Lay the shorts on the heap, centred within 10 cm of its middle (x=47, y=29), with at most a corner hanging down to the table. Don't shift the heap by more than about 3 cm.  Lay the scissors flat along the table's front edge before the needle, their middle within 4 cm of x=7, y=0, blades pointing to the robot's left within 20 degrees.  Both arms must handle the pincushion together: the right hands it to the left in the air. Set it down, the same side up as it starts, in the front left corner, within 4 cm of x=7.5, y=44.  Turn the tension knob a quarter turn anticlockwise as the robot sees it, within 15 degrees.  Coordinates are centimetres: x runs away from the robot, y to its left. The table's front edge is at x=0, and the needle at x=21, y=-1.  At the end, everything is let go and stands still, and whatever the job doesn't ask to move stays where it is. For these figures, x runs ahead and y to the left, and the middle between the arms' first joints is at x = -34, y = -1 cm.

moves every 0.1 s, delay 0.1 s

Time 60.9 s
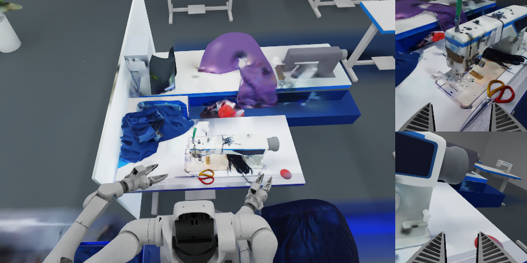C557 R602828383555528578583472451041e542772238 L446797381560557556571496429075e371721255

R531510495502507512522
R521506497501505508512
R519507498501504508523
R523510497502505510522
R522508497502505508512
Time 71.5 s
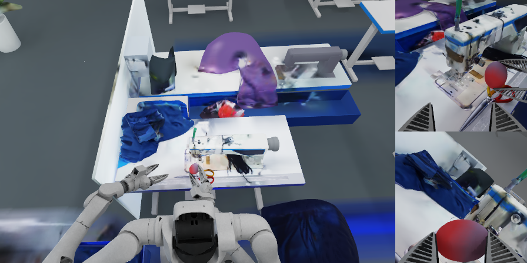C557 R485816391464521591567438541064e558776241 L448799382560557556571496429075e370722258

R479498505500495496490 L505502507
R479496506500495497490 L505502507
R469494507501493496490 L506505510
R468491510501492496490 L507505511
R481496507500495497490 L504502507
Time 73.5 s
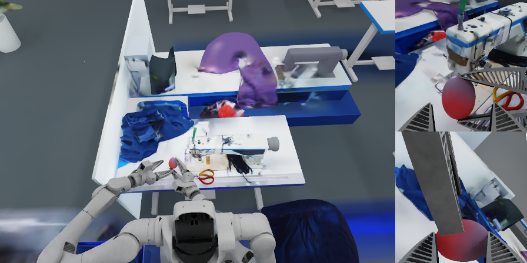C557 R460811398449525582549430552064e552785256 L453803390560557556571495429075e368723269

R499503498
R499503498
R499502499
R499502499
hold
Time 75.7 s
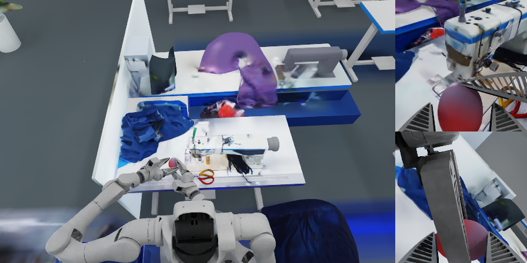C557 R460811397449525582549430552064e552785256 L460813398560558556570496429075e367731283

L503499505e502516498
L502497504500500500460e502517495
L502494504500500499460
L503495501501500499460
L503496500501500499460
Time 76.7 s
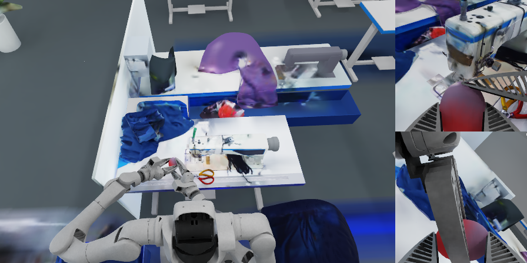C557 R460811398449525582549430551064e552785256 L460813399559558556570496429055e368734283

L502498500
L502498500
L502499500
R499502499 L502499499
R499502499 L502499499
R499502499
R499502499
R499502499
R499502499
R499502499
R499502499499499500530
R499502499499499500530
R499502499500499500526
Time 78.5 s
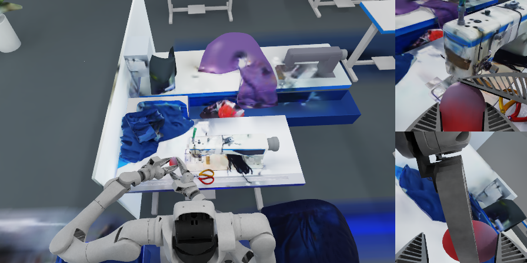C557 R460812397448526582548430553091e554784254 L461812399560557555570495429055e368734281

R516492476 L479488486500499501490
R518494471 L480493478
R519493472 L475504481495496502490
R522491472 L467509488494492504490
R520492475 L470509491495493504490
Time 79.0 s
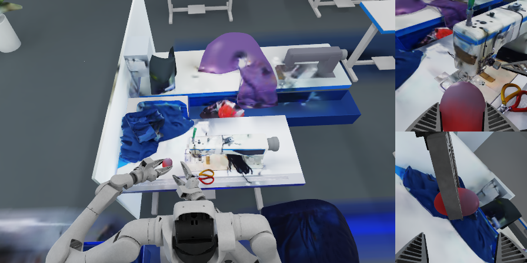C557 R470806386449525582548429552091e562778245 L448807394555561558574496433055e369733271

R519493477 L471511493494493504490
R520492478 L467512495494492504490
R519492478 L468511497495492505490e502503492
R510496485 L467512497494491504490
R501500493 L466510499494491504490
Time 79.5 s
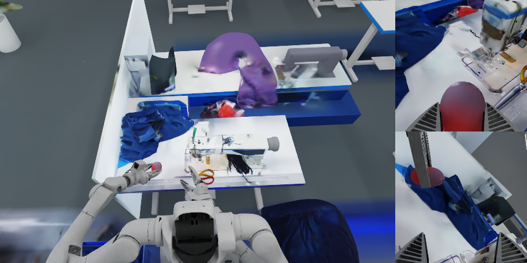C557 R479803377449526582548429552092e572770238 L433813391543570557583495445055e369733265

R499500498 L463511500494491505490
L477506500497494504490
L477507501497494503490
L471510500495492504490
L464512501494491505490
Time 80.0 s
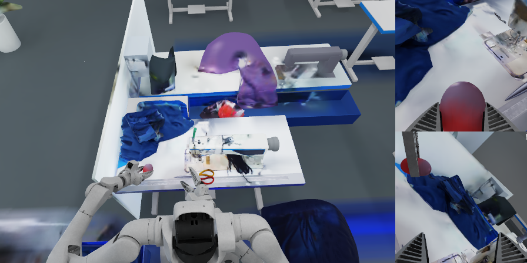C557 R479803377448526582548429552092e573769237 L418818389530578556590496457055e369733266

L465512501494491504490
L464514501493491504490
L470513501494493503490
L470514503494492503490e496487516
L469518501492491502490e496484521
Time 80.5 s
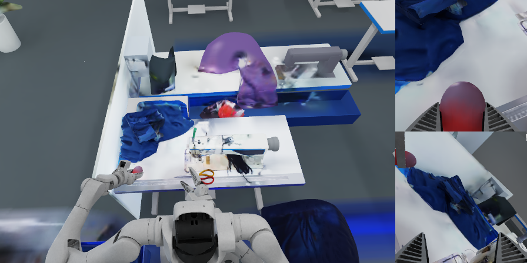C557 R479803377448526582548430552092e573769237 L402825389518585550596496472054e368731271

L474515501494494502490
L475514502494493502490
L473519501492492501490
L473514505493493502490
L474514506494493502490
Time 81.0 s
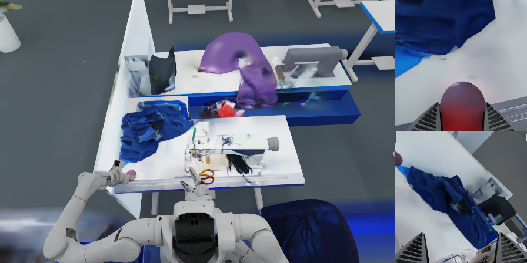C557 R479803377448526582548430552092e573769237 L389836387511592537599493487054e367726282

L474515506494493501490
L478510507496494501490
L484508509499497502490
L490511506500498501490e501511506
L493510504e500517502
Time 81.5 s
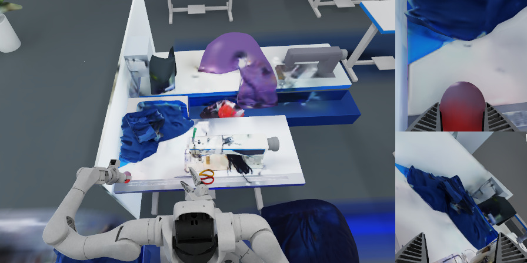C557 R479803377448526582548430552092e573769237 L382844387508595532600494494054e367723290

L495505507500499500490
L495506504
L496502507e501514498
L498504504e501518495
L501504502
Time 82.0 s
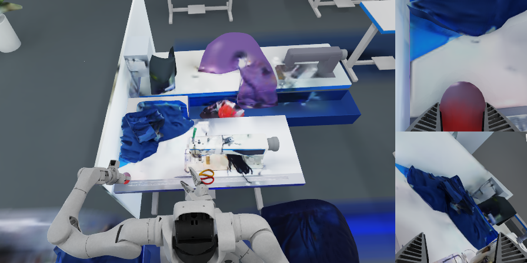C557 R479803377448526582548430552092e573769237 L381847388508595531600493495054e367728291

L498504502
L497506501
L496505502
L497502503
L497501502e500505498
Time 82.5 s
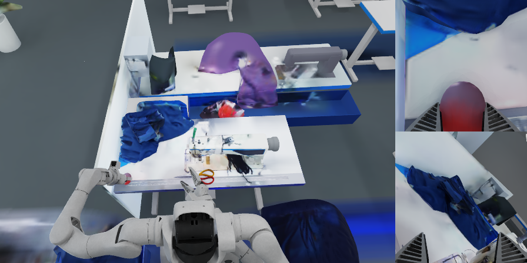C557 R479803377448526582548430552092e573769237 L381850388508595531600493495054e367731290

L497500502e500505498
L498499501
L497499502
L497499502
L497499501
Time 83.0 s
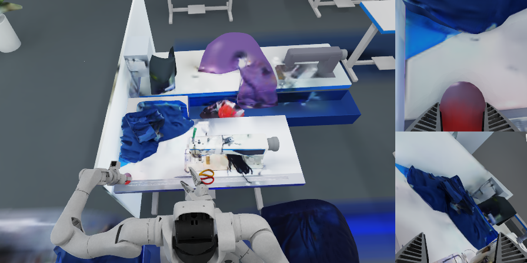C557 R479803377448526582548430552092e573769237 L381849389508594532600493495054e367732290

hold
hold
hold
hold
L500500499500500500523
L500500500500500500523
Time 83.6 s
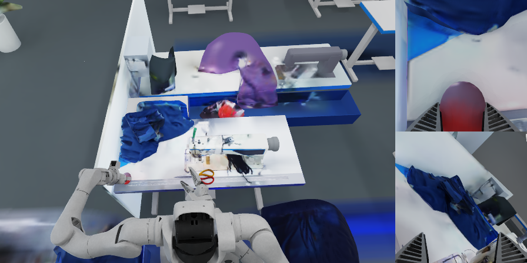C557 R479803377448526582548430552092e573769237 L380849389508594532600494495055e367732290

L501501500500500500520
hold
hold
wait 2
L501482496
L502464492
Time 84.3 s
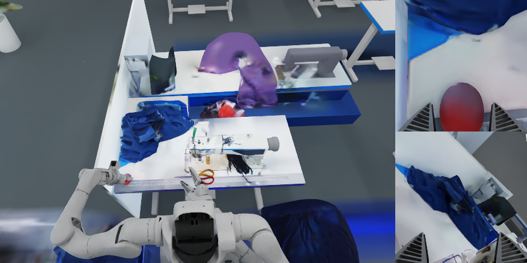C557 R479803377448526582548430552092e573769237 L380845390507594533600494495074e368732286

L508466479502500500500
L512473471505500500500
L520485460508500499500e506511433
L522488458511500499500e513507422
L521493454512500499500
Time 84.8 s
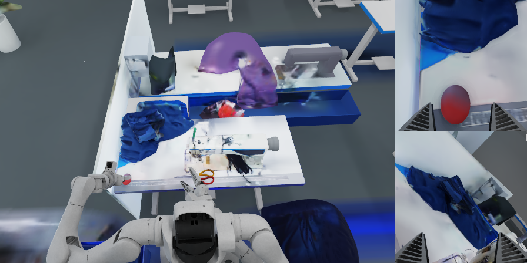C557 R479803377448526582548430552092e573769237 L385827381504588548600498494074e372733263

L522489456513499498500
L522485459514499498500e539488419
L520484461514499499500e545475424
L511492473507499499500
L504500486
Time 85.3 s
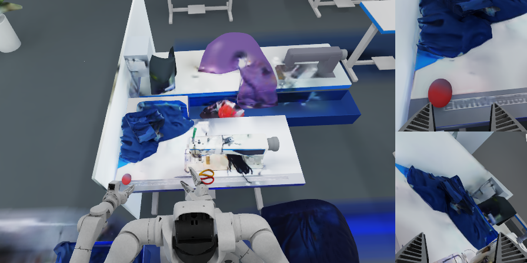C557 R479803377448526582548430552092e573769237 L394820364504574567600499494074e387731231

L500501498
hold
hold
hold
hold
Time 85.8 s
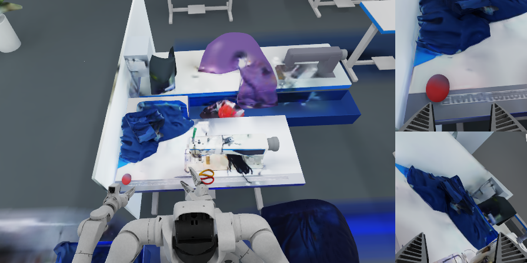C557 R479803377448526582548430552092e573769237 L394820364504575567600499495074e389730228

hold
hold
hold
hold
hold
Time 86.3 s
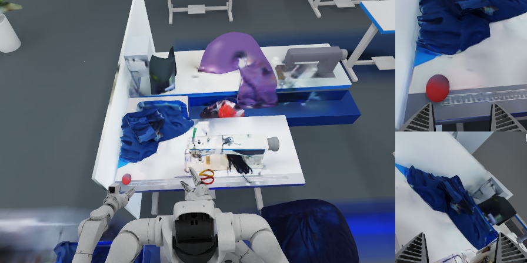C557 R479803377448526582548430552092e573769237 L394820364504575567600499494074e389730228

hold
hold
hold
hold
hold
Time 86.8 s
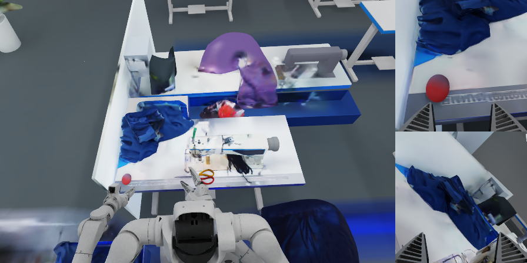C557 R479803377448526582548430552092e573769237 L394820364504575567600499494074e389730228

done
